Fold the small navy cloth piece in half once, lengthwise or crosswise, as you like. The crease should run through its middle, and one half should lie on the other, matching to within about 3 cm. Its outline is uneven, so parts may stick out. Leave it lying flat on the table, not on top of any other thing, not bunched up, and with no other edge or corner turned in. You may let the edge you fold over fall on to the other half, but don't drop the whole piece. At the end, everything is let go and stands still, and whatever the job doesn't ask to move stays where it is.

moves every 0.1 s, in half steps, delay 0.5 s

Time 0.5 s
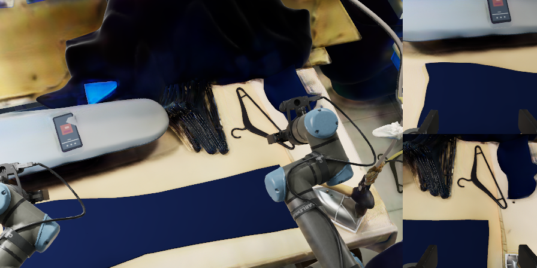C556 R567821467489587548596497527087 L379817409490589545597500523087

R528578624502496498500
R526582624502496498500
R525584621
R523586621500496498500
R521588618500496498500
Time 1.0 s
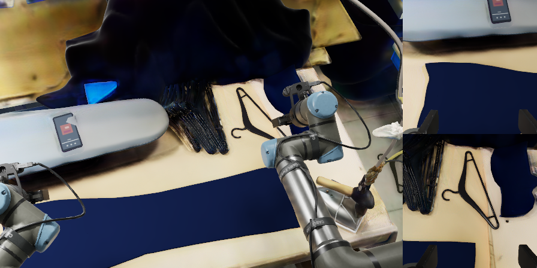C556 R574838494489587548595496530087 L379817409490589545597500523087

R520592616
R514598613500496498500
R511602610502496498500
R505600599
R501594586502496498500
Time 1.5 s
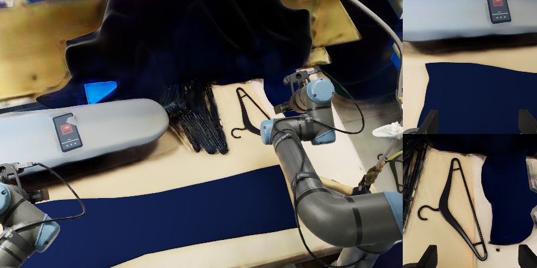C556 R580856522489587548594494533087 L379817409490589545597500523087

R497578565
R496568552
R495546534
R495534524500498498500
R496514511
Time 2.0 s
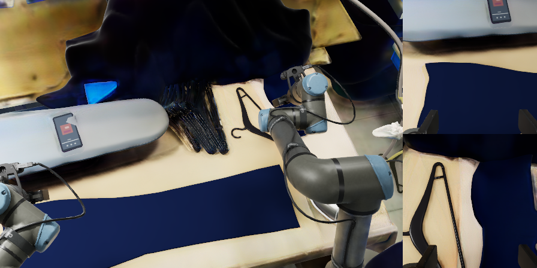C556 R582878546488586549593492535087 L379817409490589545597500523087

R497506505
hold
hold
hold
R496514511500500500460
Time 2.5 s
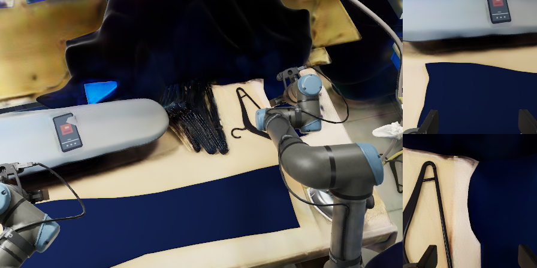C556 R582890555488586549593492537087 L379817409490589545597500523087

R493528523500500500460
R488552538500500500460
R487562546500500500471
R484574550500500500485
R484574548
R486568538
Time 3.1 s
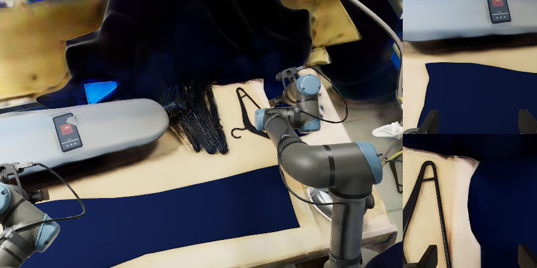C556 R581892556488586549592491537079 L379817409490589545597500523087

R490558529
R494542519
R495534513
R496522509
R497518505
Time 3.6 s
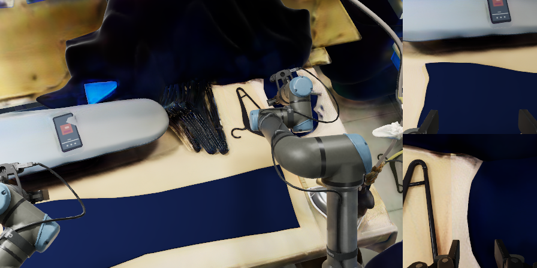C556 R578906566488586549592491537042 L379817409490589545597500523087

R499510504
R500508502
hold
hold
hold
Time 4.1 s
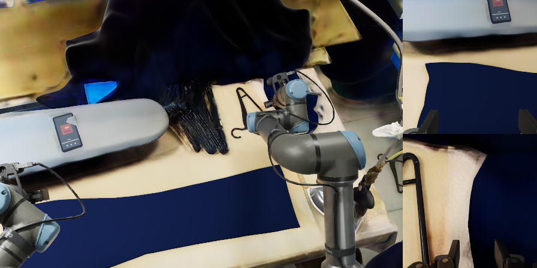C556 R577914570488586549592491537042 L379817409490589545597500523087

hold
R500500500500502500460
R500500500500502500460
R500500500500500500460
R500500500500500500474
R500500500500500500489
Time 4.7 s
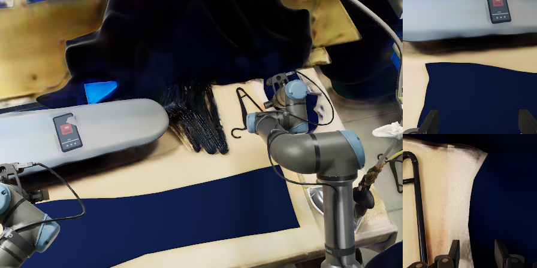C556 R577916570488586549592491537042 L379817409490589545597500523087

R502500500500500500492
R500500500500500500492
R500500500500500500492
hold
hold
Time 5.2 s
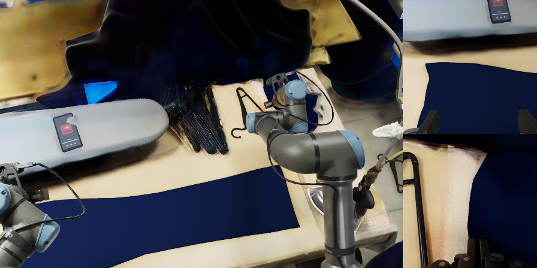C556 R576916570489586549593491537008 L379817409490589545597500523087

hold
hold
hold
hold
hold
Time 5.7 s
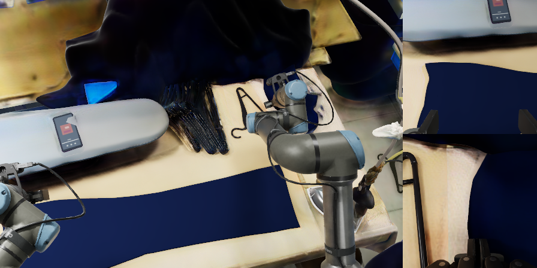C556 R577916570489586549593491537008 L379817409490589545597500523087

hold
R498492500
R496484499500500502492
R499466496497500504492
R501450494
R514436482499500506492
R520432471498500508492
R539430457498500510492
R550432453496500509492
R565438458495500513492
R570442467492500519492
R571450490491500523492
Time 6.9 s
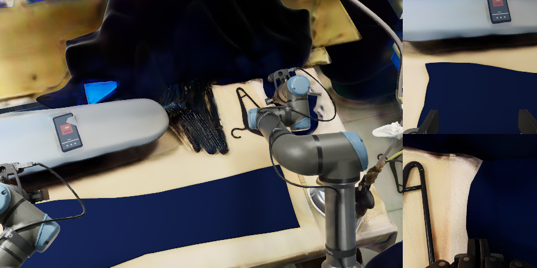C556 R577908568486587548593494537008 L379817409490589545597500523087

R568454507491500527492
R567466524491500527492
R567482524491500527492
R566492525488500530492
R565500523487500536492
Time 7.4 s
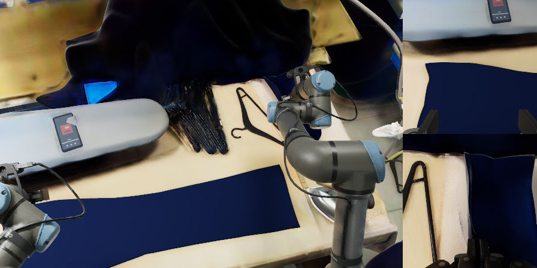C556 R590895560477587544593506537008 L379817409490589545597500523087

R561508522484500538492
R557514522486500538492
R549518520487500534492
R547520518487500532492
R536520513489500526492
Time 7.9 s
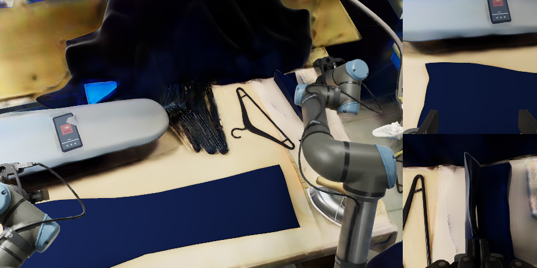C556 R603889564461584538590526536008 L379817409490589545597500523087

R531518510491500523492
R519514506495500515492
R515512505496500511492
R508506502497500505492
R504502501
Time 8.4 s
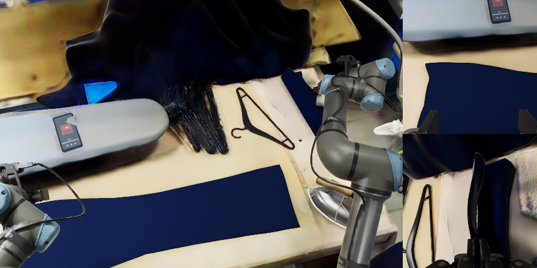C556 R616892569437572528577555531008 L379817409490589545597500523087

hold
hold
hold
R502498498500502500531
R504496499500502500531
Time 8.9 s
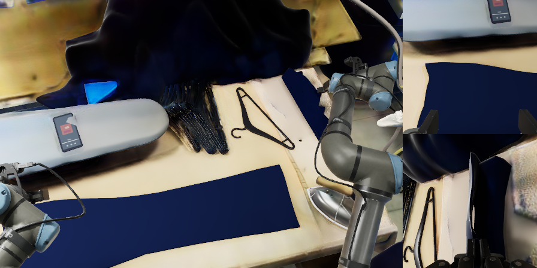C556 R619895570430566526571564529008 L379817409490589545597500523087

R506494499500500500531
R506490499500500500520
R513484496503500496509
R518484491504500493500
R529460479507500485500
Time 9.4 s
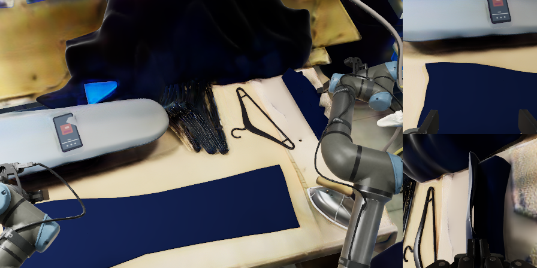C556 R619895570430566525571564529008 L379817409490589545597500523087

R533444470508500479500
R529434459509500477500
R522432460511500476500
R515434454511500476500
R511434453511500476500
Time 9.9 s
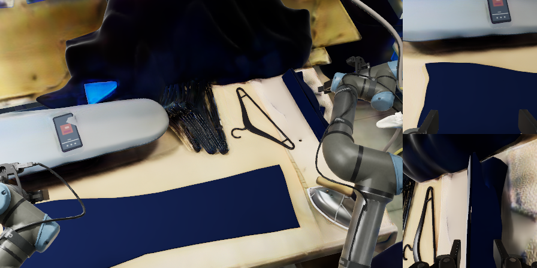C556 R622893569431567526572563529039 L379817409490589545597500523087

R504436452509500477500
R501436453509500477500
R499450463508500481500
R500460471507500487500
R500482488503500495500
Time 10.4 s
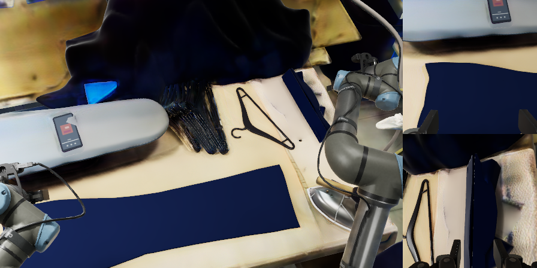C556 R628879560445577532583546533039 L379817409490589545597500523087

R499490494
hold
hold
hold
hold
